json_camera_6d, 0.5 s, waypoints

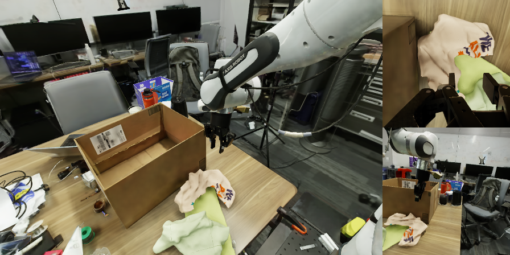R 105 83 756, -3 88 48, 70 36 -62, 37. Camera 761, -6 -80 -59
{"arm": {"position": [0.105, 0.083, 0.756], "rotation": [0.715, -0.317, 0.623, 0.698, 0.364, -0.617], "gripper": 0.037}}

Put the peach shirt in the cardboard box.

{"arm": {"position": [0.100, 0.133, 0.811], "rotation": [0.631, -0.354, 0.691, 0.775, 0.333, -0.537], "gripper": 0.036}}
